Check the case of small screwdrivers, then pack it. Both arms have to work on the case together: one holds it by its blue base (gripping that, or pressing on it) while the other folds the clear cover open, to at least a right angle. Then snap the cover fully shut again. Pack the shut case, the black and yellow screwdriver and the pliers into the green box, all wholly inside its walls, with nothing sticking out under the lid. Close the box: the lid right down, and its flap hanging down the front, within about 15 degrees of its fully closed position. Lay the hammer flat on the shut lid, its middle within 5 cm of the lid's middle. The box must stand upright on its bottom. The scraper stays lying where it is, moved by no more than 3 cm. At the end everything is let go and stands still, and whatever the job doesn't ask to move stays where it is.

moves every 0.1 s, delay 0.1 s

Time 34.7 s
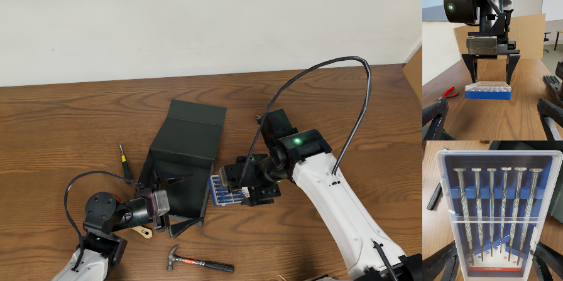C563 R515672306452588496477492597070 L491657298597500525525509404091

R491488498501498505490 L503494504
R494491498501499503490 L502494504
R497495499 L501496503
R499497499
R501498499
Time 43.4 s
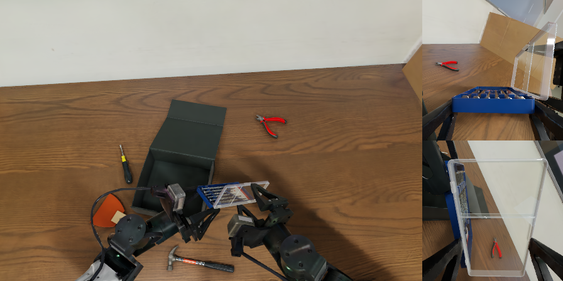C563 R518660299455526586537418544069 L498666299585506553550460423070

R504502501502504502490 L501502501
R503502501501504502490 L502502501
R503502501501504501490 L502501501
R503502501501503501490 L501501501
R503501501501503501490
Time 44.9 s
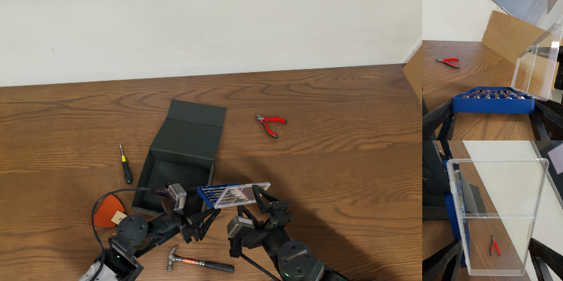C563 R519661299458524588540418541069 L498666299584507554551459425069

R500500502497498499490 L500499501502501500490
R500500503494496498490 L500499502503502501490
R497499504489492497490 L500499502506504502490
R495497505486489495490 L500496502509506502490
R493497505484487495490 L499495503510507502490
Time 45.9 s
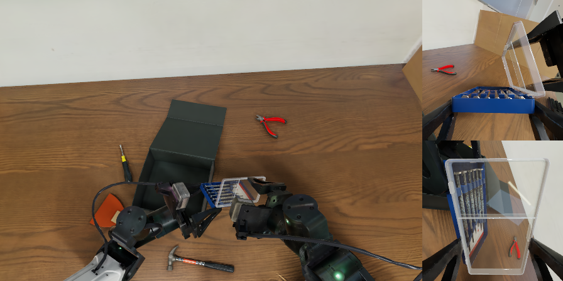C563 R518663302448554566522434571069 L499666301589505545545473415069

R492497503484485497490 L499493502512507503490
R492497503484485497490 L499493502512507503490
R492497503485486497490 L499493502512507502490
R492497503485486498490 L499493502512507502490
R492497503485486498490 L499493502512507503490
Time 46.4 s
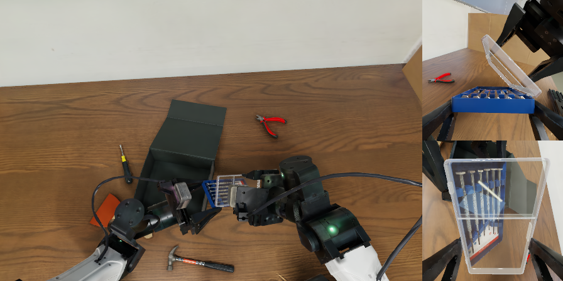C563 R517664304445572542505453588069 L500665301593503537537486408069

R491497503484486499490 L498493503512507503490
R491498503484486499490 L498492503512507503490
R492500503484487499490 L499492502512507503490
R492500503484487499490 L499492502512507502490
R492501503484487499490 L499493503512507502490
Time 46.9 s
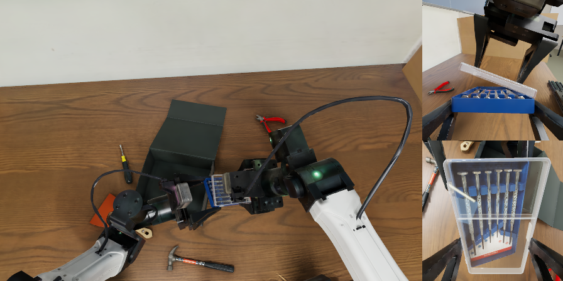C563 R515666305447584513487477596069 L501663302596502529529500404069

R493500503486489500490 L499494503510506502490
R494499502489491501490 L498494502508504502490
R495497502494495503490 L498494501505503501490
R496497501496497504490 L497496501503502500490
R496497500497498504490 L498496500
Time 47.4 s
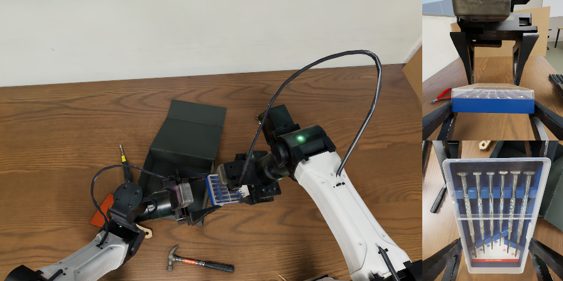C563 R514667306450587496476491597069 L501663303597503524524510403069

R496497500497498504490 L498496499
R496497499497499504514 L498496499
R497497499497499504513 L498497499
R497497498497499504508 L499497498
R495496499499498504500
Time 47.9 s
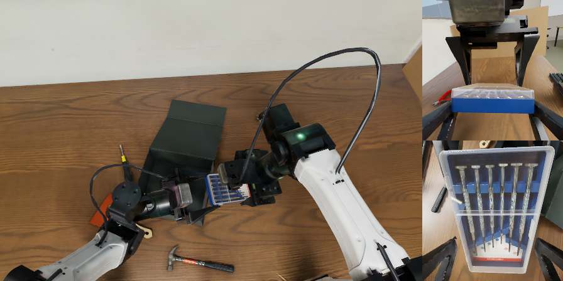C563 R515667306451587494477493597081 L501662303597502523523512403069

R494495499500498504500
R496497499500499503500
R497501499
R497505499501501501500
R498509498
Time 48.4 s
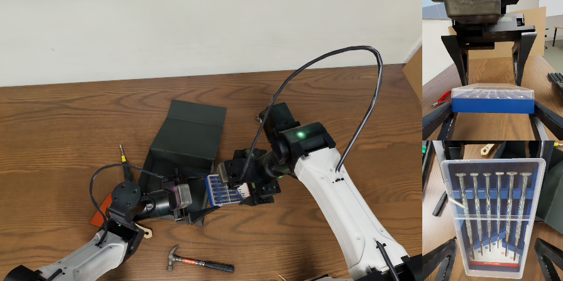C563 R513666306447585493476492597081 L501662302598502522522512403069

R498511497501502500500
R499508495
R500504495
R501502495
R501502495
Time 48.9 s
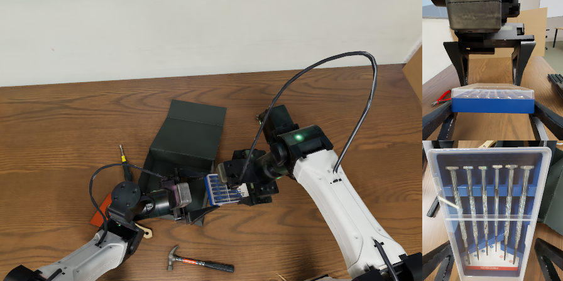C563 R513669307447584495476491597081 L500662302597502523522511403069

R501502495
R501501495
R501501496
R500501497
R500502498
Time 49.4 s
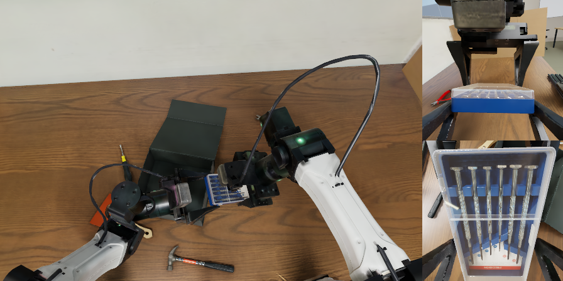C563 R513669306446584496478491597081 L500662302597502523522511403069

hold
hold
hold
hold
R501500501500499500479
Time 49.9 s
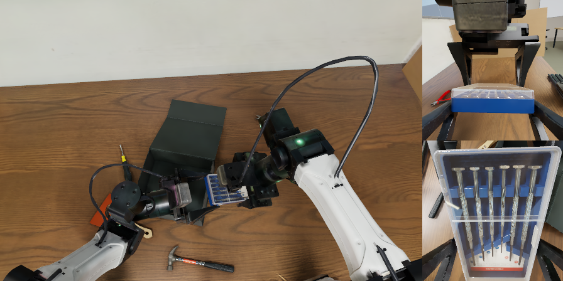C563 R513669306447584496478491597081 L500662302597502523522511403069

R500500501500499500479
R500500501500499500490
R500500500500500500491
R500500500500500500491
hold
L500500500500500500516
L500500500500500500516
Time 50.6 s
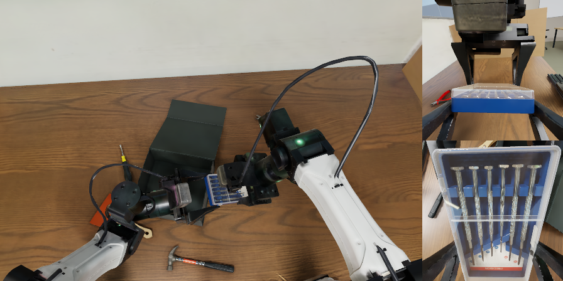C563 R513669306447585496478491597070 L500662302597502523522511403072

L500500500500500500510
L500502500
L500503500
L500503500
L489495497
L478488493
L466483491497498500500
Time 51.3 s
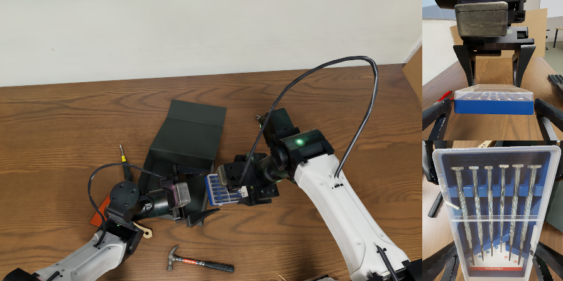C563 R513669306447585496478491597070 L499660303597501524523511403084

L462485488495498500500
R494503501496507497490 L464501497486493502500
R489506502492515494490 L468516504478490504500
R482510504486527490490 L466522514472484505492
R479514508482537487490 L461515523473480506492
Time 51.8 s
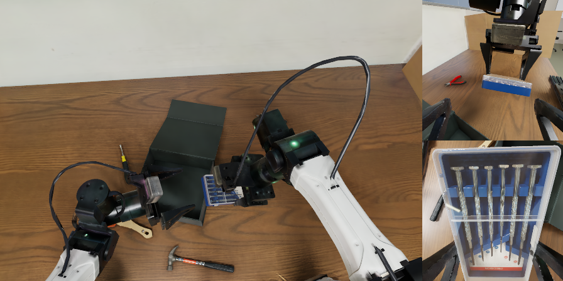C563 R510670305449586495483495598070 L484658303593511534535494406082

R477515511480544485490 L458508529475476508492
R477513513480547484490 L456508532476475510500
R477512513480549483490 L455510533475474511494
R477513513481550483490 L453514534474474511495
R477514512483551483490 L452519534472473512493
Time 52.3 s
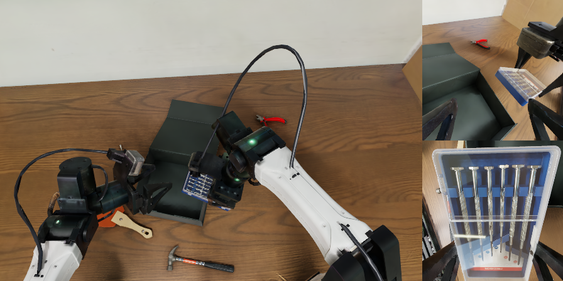C563 R500676306464593492530520593070 L467663313576541550564464432070

R477514513486552483490 L451521533470473512495
R476513513491553484490 L452526531470473513494
R475513513495554485490 L453532529469473514495
R476513513497554485490 L456541524468473517493
R476514515499555484490 L458547521468474519495
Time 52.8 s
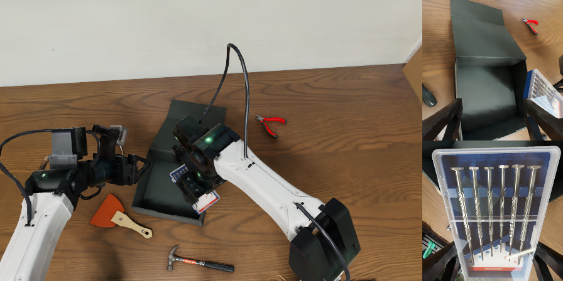C563 R488682307479597491579523557070 L451672325550574546587457474059

R477514515500555484490 L460552518467474521493
R476515515501555484490 L461554517467475522495
R479513515502549486490 L464554516467476522493
R482511515503544487490 L464554514468476523495
R491507513504531491490 L471549510476481519500
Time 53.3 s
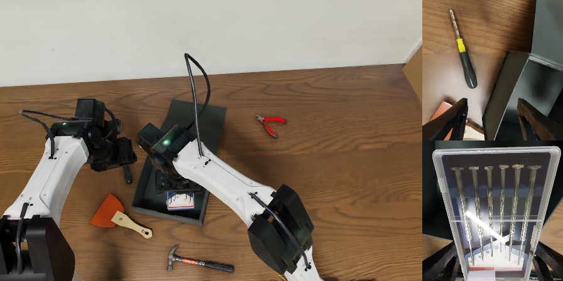C563 R477688310495600494600506501070 L437691333516597516597481517048

R496504512505519495490 L479545505483486515500
R501501510505510497490 L488529499490491509500
R501500509505506497490 L494516497494495505500
R501500508504504497490 L498508497496497503500
R501500508504503498490 L499507497496498502500
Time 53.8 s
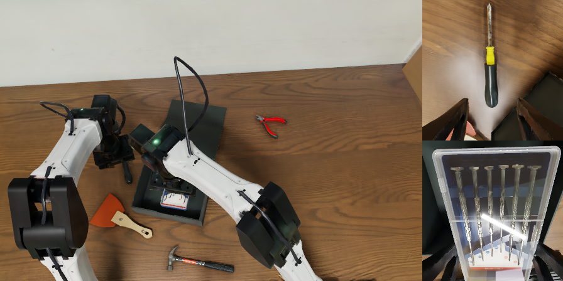C563 R475689311498600496598501481070 L431702337501600502595498532047

R500501506503501498490 L500508496496499502500
R501502504 L501509494495499501500
R500502502 L501509495496499501500
L500506497
L500502499
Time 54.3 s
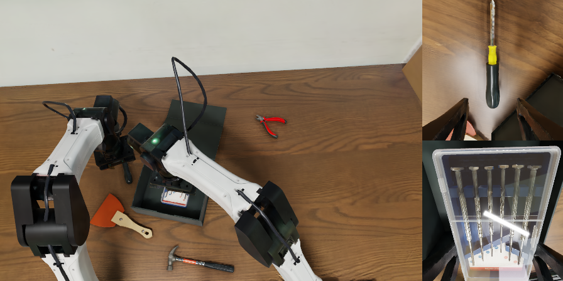C563 R476689313500600498598499479070 L431703336500600500594500533047

hold
hold
hold
R500511499
R500522499
R503536496
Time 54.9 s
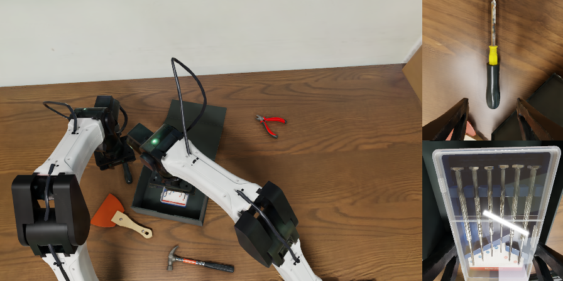C563 R475690313500600500598500480070 L430704336499600499594501534047

R506541494498500498490
R507533493498500498490
R507528494498500498490
R506526495
R505525495
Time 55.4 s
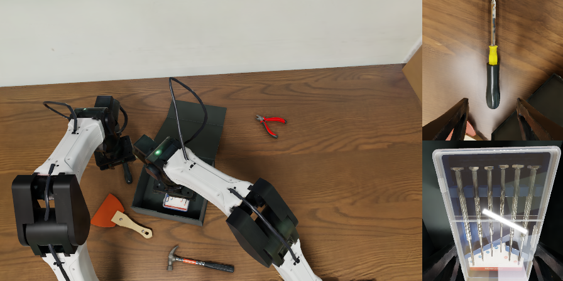C563 R475703313499600500598501480070 L430704336499600499594501534047

R506524495498500497490
R506519495498500498490
R505516496
R505514496
R504515497
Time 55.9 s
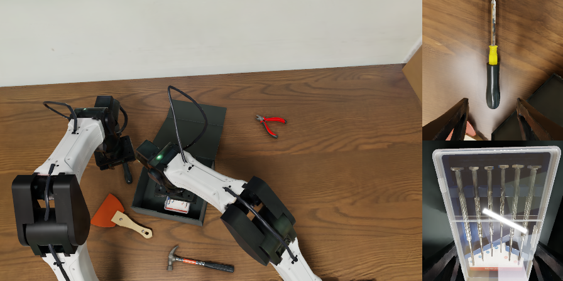C563 R475708313499600500598501480070 L430704336499600499594501534047

R504516496498500498490
R504516497498500498490
R505514496
R505511496
R506508496
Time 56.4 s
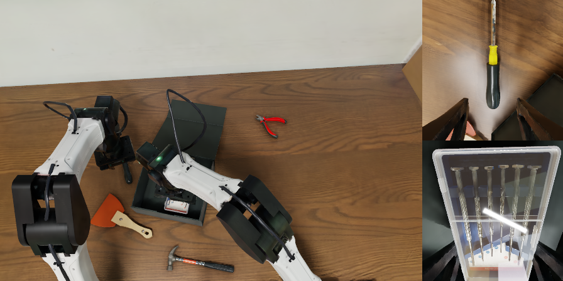C563 R474712313499600500598501480070 L430704336499600499594501534047

R505507496
R505507496
R505507496
R505505496
R503503498
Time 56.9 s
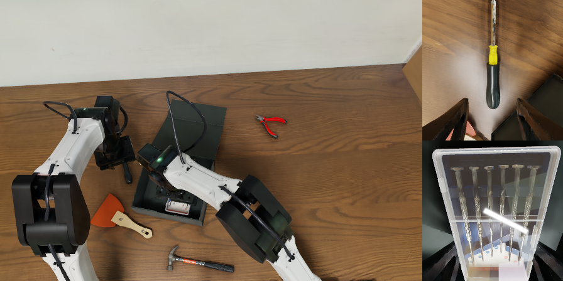C563 R475713313500600499598499480070 L430704336499600499594501534047

hold
hold
hold
R500500500500501500514
R500500500500501500508
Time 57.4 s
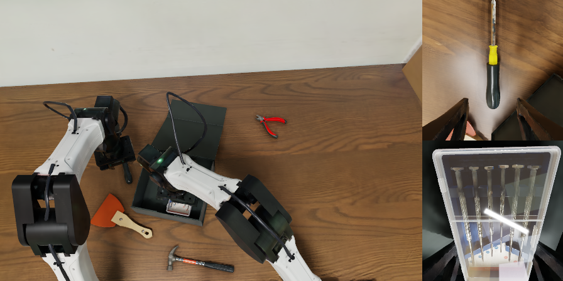C563 R476714312501600498598499480071 L430704336499600499594501534047

hold
hold
hold
hold
hold
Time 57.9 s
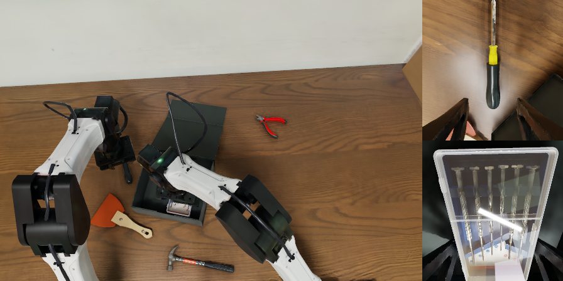C563 R476714312501600498598499479078 L430704336499600499594501534047

R500486500 L499509501
R500473500 L498517503
R497455502 L498525502
R493441506503500503500 L498530499
R495435510504498505500 L498527497
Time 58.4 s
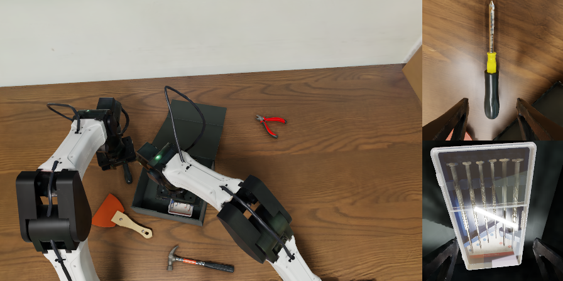C563 R478708311505600495598494479078 L430709337499600500594501534047

R499433514505497507500 L498523496
R517447528506493508493 L498514497
R533461541506489509493 L498508497
R551474551506485507491 L498504498
R558483550505481506494 L498503499
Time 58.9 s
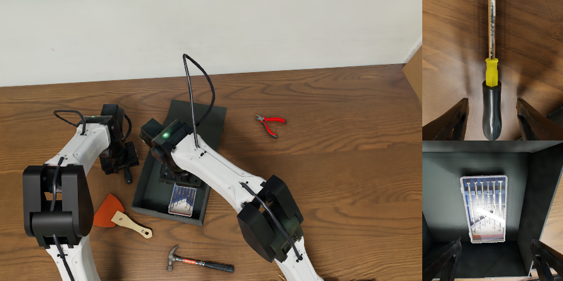C563 R484692319501600498598499482070 L430715336499600498594501534047

R557487548505478505491 L499502498
R555487546506476505493
R554489546507476505491
R554490545507475504494
R553495545507475503491
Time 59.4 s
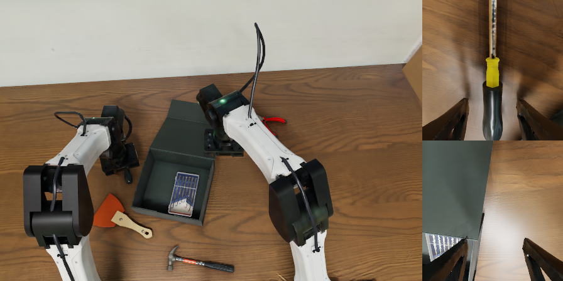C563 R509692340497600504600503500056 L430716336499600498594501534047

R552500547508475503493
R550507550508475502491
R550515549507475501494
R548519547506476500492
R546518545507476500494
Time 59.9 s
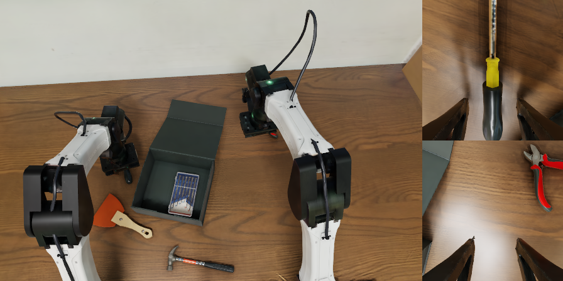C563 R534696359495599512597502522042 L430716336499600498594501534047

R533519535506480501495
R521520524505484501500
R507512513503488502500
R499504506501492502500
R498500503500495502500
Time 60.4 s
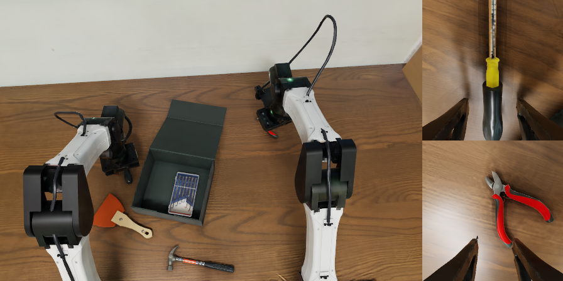C563 R546705370494599516592499538036 L430716336499600498594501534047

R499499503501497503500
R499499503501497503500
R499498503501497503500
R500498503
R501498503
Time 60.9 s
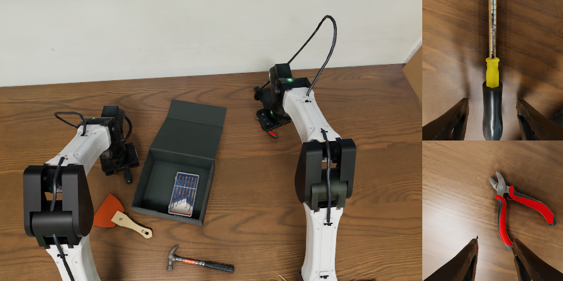C563 R545705370492598516591500541036 L430716336499600498594501534047

R500498503
hold
hold
hold
hold
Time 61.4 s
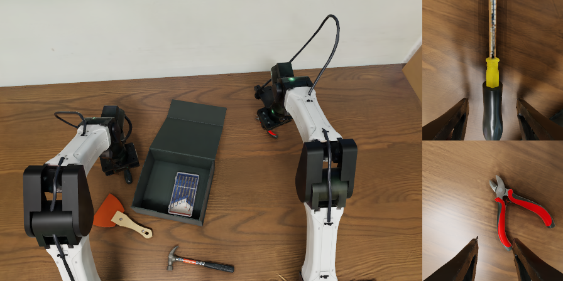C563 R545705370491598517591501542036 L430716336499600498594501534047

hold
L500500501500500500460
L500500501500500500460
L500500501500500500483
L500500501500500500489
L500500501500500500489
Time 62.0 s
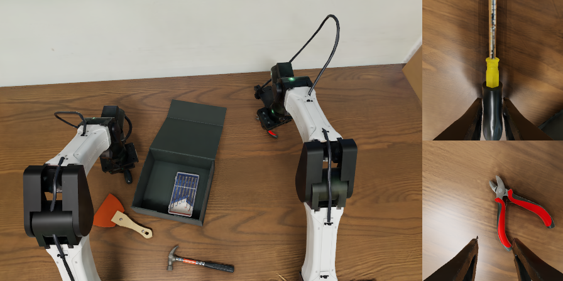C563 R545705371491598517591501542036 L430716336499600498594501534019

L500500501500500500489
L500485501
L500471500
L504451501502506500490
L507434505505512501490
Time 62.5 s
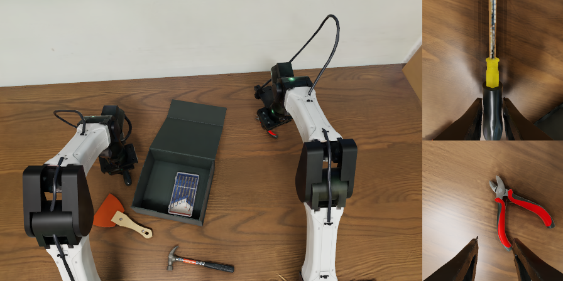C563 R545705371491598517591501542036 L430715334499600494594503534019

L517425501507519502490
L527425497508525503490
L535447489507524503490
L535468485506521503490
L540485475503520503490
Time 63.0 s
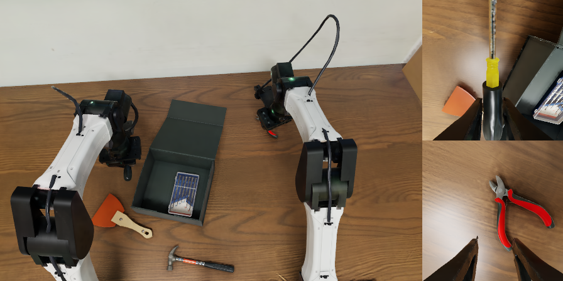C563 R545705371491598517591501542036 L440691330497600497600503509019

L545495465501521504490
L544497466501520504490
L538495472502517503490
L519494484503509502490
L506495493503504501490
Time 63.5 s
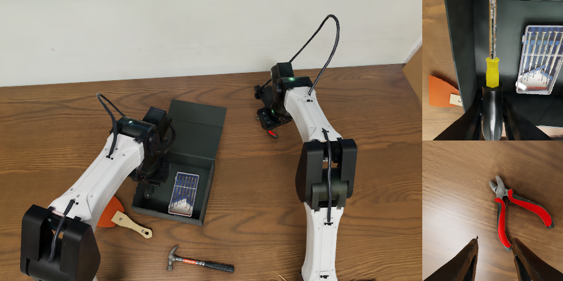C563 R545705371491598517591501542036 L458690317493600497598506482019

L499495498503501501490
L497495499
L497494500
L497494500
L498494500
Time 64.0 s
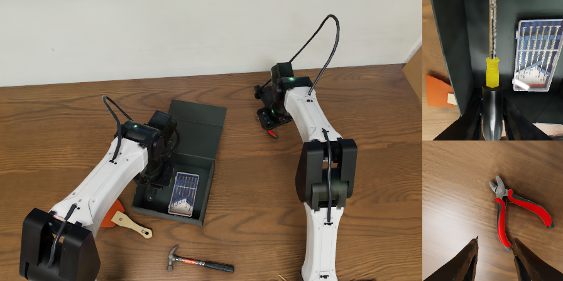C563 R545705371491598517591501542036 L459690316493600499598507479019

L499497500
hold
hold
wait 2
L499512498
L498523496
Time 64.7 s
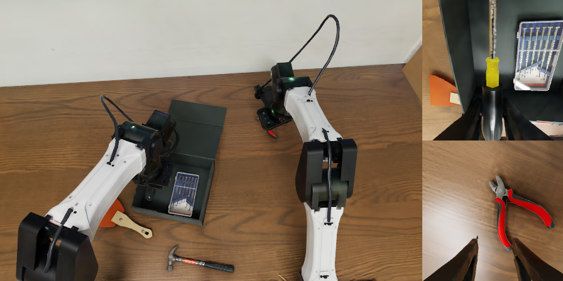C563 R545705371491598517591501542036 L459689316493600501598507480019

L498534494
L499537495
L499530496
L499529496497500501490
L499528497497500501490
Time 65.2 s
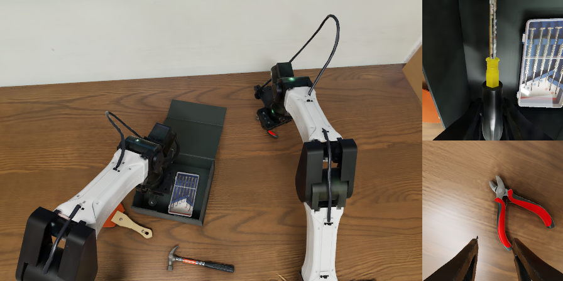C563 R545705371491598517591501542036 L459700315494600503598507480019

L499529496496499501490
L498528495495499502490
L498523496495500502490
L499520497496500501490
L499518498496499501490
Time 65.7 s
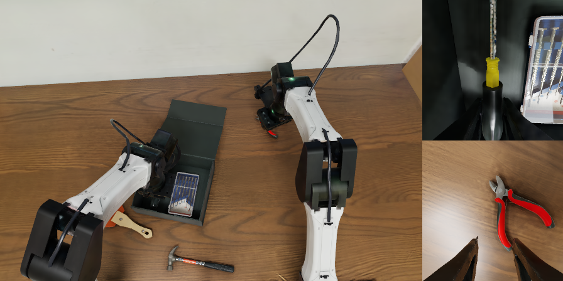C563 R545705371491598517591501542036 L458707315493600503598507480019

L500519498496500501490
L500520498496500501490
L500519498496500501490
L499517497496500501490
L499515497496500501490
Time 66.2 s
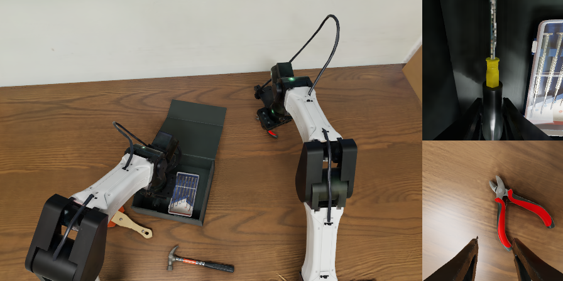C563 R545705371491598517591501542036 L459710316493600503598507480019

L499513496496500501490
L500512496496500501490
L500511496496500501490
L499511496496499501490
L499511496496499501490
L500508497
